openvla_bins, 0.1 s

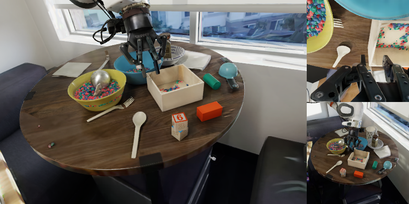R -7 -85 546, 25 96 15, 94 -28 22, 36. Camera 362, -10 -79 -61

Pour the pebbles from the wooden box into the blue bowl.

129 134 132 128 128 128 104
